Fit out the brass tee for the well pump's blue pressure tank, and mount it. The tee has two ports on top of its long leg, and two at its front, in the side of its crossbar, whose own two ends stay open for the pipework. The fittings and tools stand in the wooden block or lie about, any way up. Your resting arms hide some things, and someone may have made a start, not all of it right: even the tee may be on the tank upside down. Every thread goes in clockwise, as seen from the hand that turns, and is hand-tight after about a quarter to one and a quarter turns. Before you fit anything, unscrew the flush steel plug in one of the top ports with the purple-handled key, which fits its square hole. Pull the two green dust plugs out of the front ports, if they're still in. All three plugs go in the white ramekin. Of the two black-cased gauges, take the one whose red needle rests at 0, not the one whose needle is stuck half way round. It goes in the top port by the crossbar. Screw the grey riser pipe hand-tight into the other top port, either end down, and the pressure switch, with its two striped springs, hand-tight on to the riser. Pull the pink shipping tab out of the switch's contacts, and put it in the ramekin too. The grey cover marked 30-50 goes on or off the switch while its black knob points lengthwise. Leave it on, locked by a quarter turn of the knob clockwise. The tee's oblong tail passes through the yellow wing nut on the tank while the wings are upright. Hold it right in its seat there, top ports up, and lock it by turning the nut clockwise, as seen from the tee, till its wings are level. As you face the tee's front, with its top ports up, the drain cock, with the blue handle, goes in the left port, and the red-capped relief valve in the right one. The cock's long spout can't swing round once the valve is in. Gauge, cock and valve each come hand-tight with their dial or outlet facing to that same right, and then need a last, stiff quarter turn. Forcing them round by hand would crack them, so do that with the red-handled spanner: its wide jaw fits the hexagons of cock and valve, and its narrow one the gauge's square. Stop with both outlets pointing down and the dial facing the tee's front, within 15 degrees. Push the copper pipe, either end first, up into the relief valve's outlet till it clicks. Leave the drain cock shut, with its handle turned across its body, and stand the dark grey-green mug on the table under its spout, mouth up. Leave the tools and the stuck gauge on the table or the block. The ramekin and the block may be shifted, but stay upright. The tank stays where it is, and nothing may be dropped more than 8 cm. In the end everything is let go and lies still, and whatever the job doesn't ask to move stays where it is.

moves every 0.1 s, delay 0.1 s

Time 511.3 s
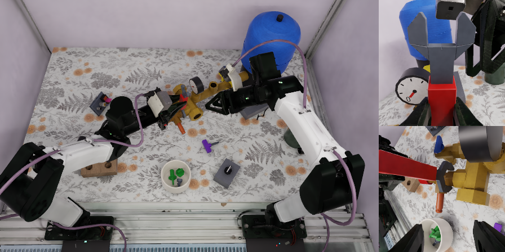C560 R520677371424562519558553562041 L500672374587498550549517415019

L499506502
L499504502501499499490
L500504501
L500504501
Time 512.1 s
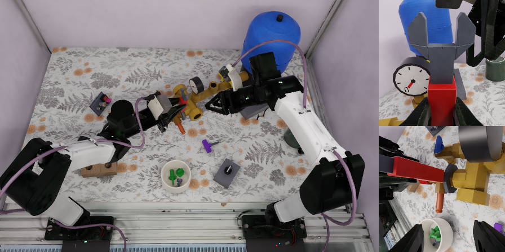C560 R520677371424562519558553562041 L500676374586498550550517415019

L500503502
L500503502
L500503502
L500504502
L500503502
L500503501
L500503501
L500503501
L500503501
L500503501
L500503501
L502503498507499505490
L504504495514499509490
L507505491520499513490
L507506489524498515490
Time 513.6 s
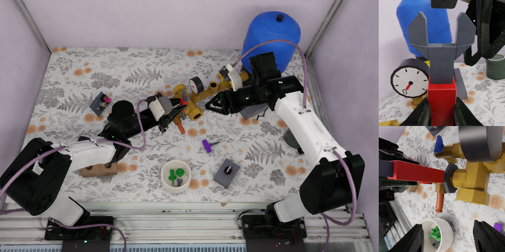C560 R520677371424562519558553562041 L501676373587498549548523416019

L507508488527497516490
L506509487529496517490
L505510487531496517490
L505511487532496518490
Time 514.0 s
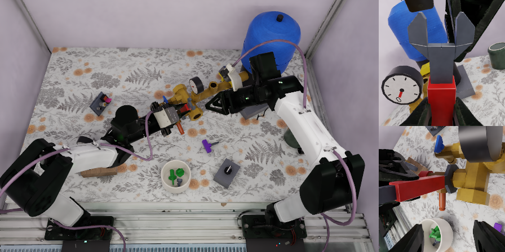C560 R520677371424562519558553562041 L503678369587498549544544422019

L504512489532496518490
L504512489533497518490
L504513490533497518490
L504513490533498518490
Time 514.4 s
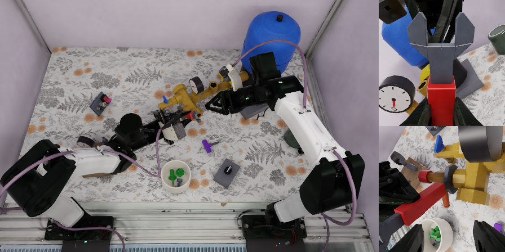C560 R520677371424562519558553562041 L506681365587499549537566435019

L504514491533497518490
L503514492533497518490
L503514493533497518490
L502514494534497518490
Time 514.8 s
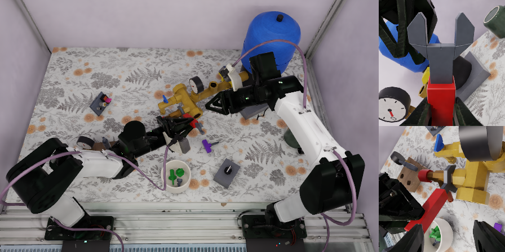C560 R520677371424562519558553562041 L508686361588500548526584453019

L501514496534498517490
L501514497534498517490
L500515498532498517490
L500515499530497516490
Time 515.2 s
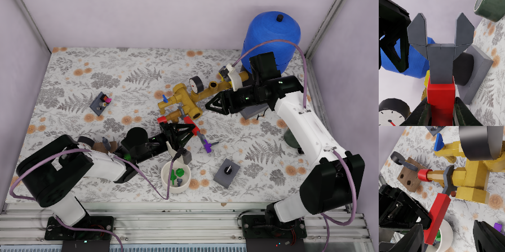C560 R520677371424562519558553562041 L509691359588501547512596474019

L499510501524497512490
L499509502522497511490
L498508502520498511490
L498508503519498510490
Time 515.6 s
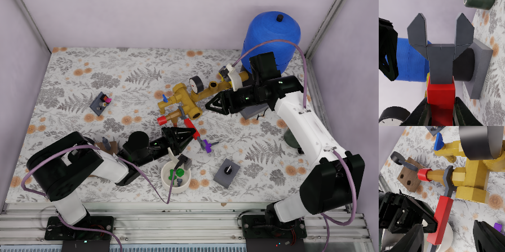C560 R520677371424562519558553562041 L510696358588502547502600491019

L498507503517498509490
L498507503515497508490
L498507504513497508490
L497507504512497508490
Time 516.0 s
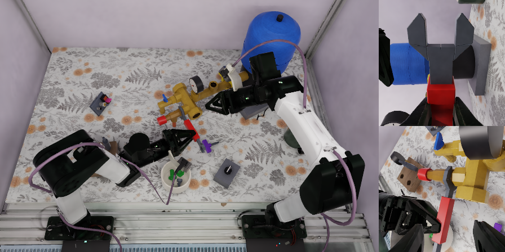C560 R520677371424562519558553562041 L510698358588503547496600502019

L497507505511497507490
L497505505509497506490
L497504504508497505490
L497502504506497504490
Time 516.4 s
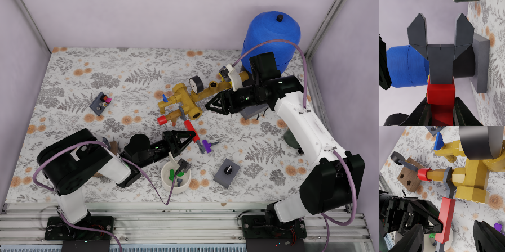C560 R520677371424562519558553562041 L510700358588503548493599507019

L497502504506497504490
L497502504505497504490
L497502504505497504490
L497501504505497503490
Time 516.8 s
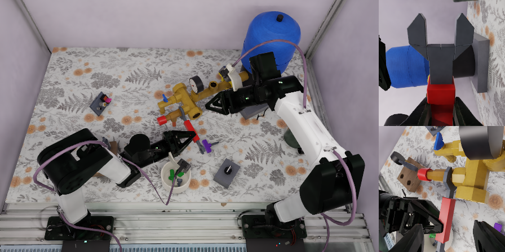C560 R520677371424562519558553562041 L510700358588504548492599508019

L497501504504497502490
L497500504503497501490
L497499504502498501490
L498498503
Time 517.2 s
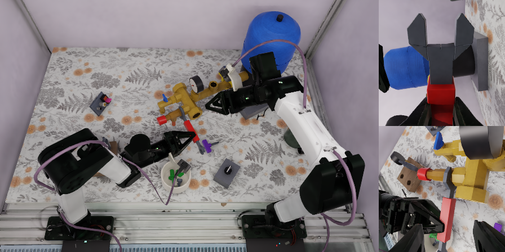C560 R520677371424562519558553562041 L510701358588504548489599511019

L498498503
L498498503
L498498503
L498498503
L498498503
L498498502
L498498502
L499496501495499497490
L501495499490500494490
L501491498489500492490
L501487498488500491490
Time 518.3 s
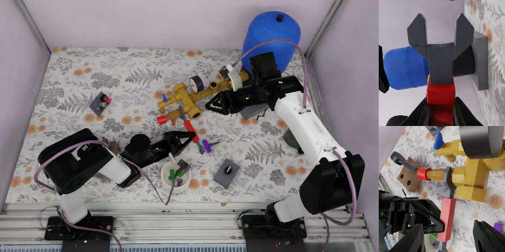C560 R520677371424562519558553562041 L510701358588505548488599512019

L501487498489500492490
L502488498490500492490
L502490499492500493490
L502490499493500493490
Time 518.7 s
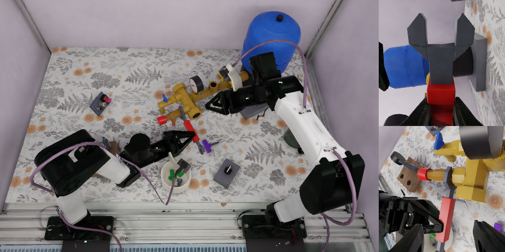C560 R520677371424562519558553562041 L510700358588505548490599508019

L501490500493500493490
L501490500493500493490
L502490499494500493490
L503491498494500494490
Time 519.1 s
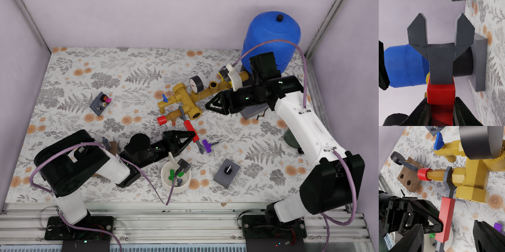C560 R520677371424562519558553562041 L510700358587505548490599506019

L504491495494500494490
L505492493495500494490
L506493491496501494490
L507493488496502495490
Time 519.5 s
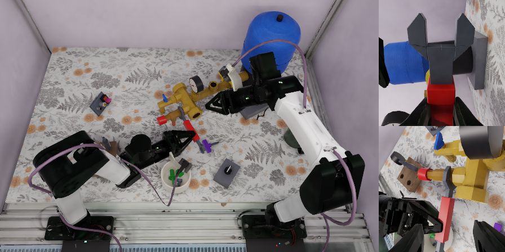C560 R520677371424562519558553562041 L510700358586505551491600504019

L508493486497503495490
L509493485497504495490
L509493483497505495490
L510492481497507494490
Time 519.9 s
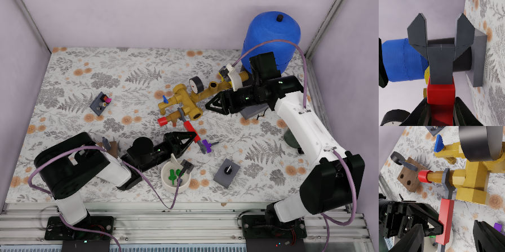C560 R520677371424562519558553562041 L510700357584506554491599504019

L511492479497508494490
L512492479497509494490
L511492480497509494490
L510492482497509494490
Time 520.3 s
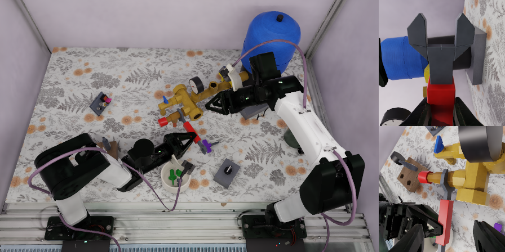C560 R520677371424562519558553562041 L510700357583506556490599504019

L510492482497509494490
L510492482497510494490
L510492482497510494490
L509493483497509495490
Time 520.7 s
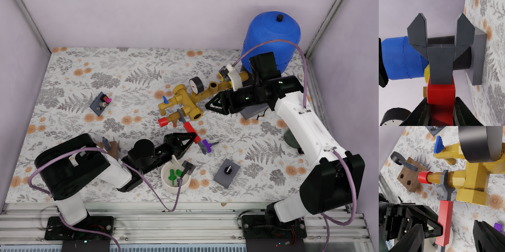C560 R520677371424562519558553562041 L511700357583506556491600503019

L509493485498509496490
L508495488499508497490
L506496491500507498490
L504497494501505499490
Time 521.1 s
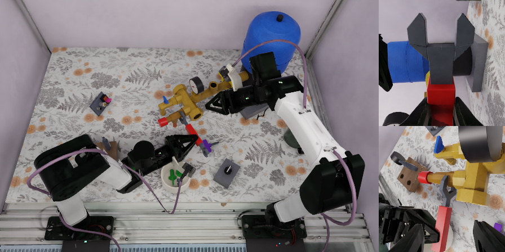C560 R520677371424562519558553562041 L512699354585504552495600500019

L503498497501503500490
L501498499
hold
L500499502
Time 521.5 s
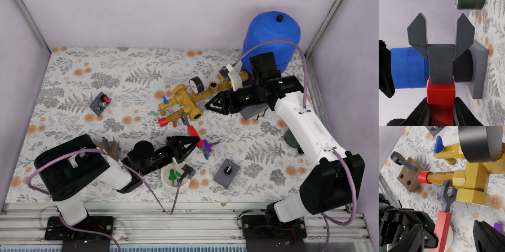C560 R520677371424562519558553562041 L513699352587504549496600500019

L500499502
L500499502
L500499502
L500499502
L500499502
L500500502
L500500502
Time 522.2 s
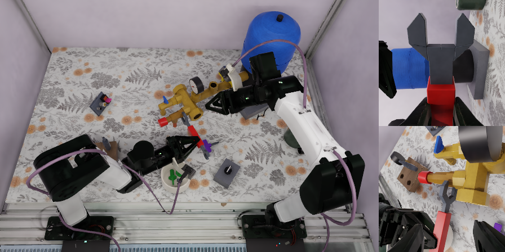C560 R520677371424562519558553562041 L513698352587503548496600501019

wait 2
L501502499500497500490
L503503497499495500490
L503510491496494502490
L503516486493494504490
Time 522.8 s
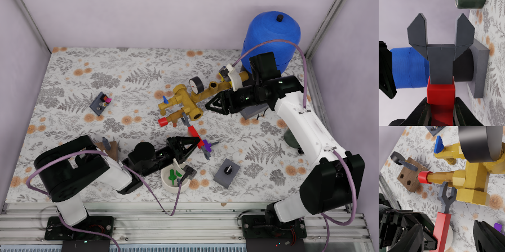C560 R520677371424562519558553562041 L514698351587503550495600501019

L492517483489491506490
L481516480485489507490
L464511482482485506490
L454509486480483505490
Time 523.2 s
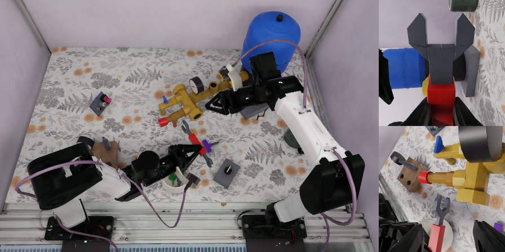C560 R520677371424562519558553562041 L513699345584509554492600495019

L457515492481484505490
L454522494480483507490
L453529493479483508490
L456533493480484509490
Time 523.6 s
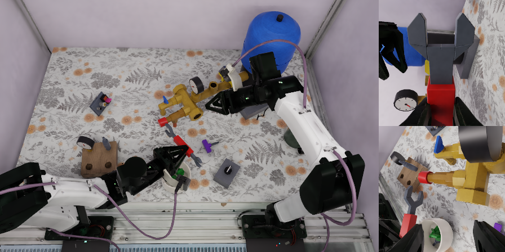C560 R520677371424562519558553562041 L502692341576513563497598483019

L453529493480483508490
L451529494479482508490
L457531495480484508490
L455526495480484506490
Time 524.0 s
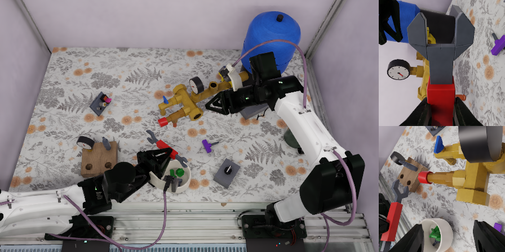C560 R520677371424562519558553562041 L490691339567522571501595470019

L455523495480483505490
L464520496483486505490
L462509497483485502490
L459506498482483501490
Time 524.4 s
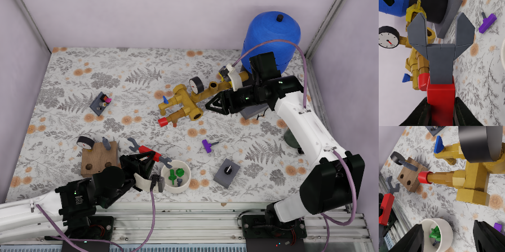C560 R520677371424562519558553562041 L479692337559531575507590457019

L467508499485486502490
L464509499483486501490
L463509499482485501490
L459508500479484501490
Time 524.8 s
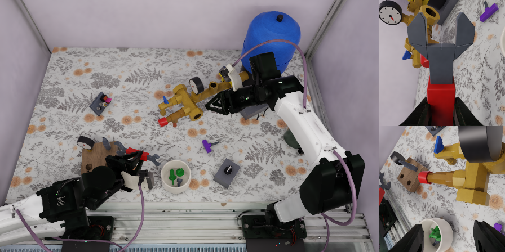C560 R520677371424562519558553562041 L470690335552537577516584449019

L458506499478484499490
L457507502478483498490
L457509504479482498490
L458512505478482498490
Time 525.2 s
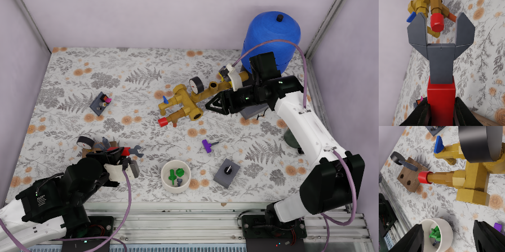C560 R520677371424562519558553562041 L456687337539546580530575441019

L460514505477483498490
L464517504476485497490
L468520503475487497490
L473523504474490496490
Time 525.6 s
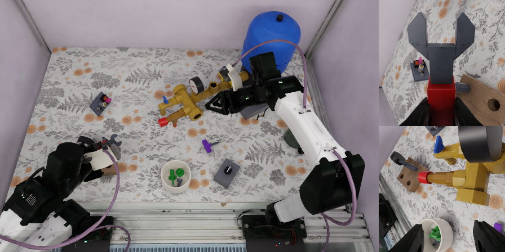C560 R520677371424562519558553562041 L440687341520557579549564441019

L475524505474491495490
L475523509475491494490
L475522511477490493490
L474522514478489492490
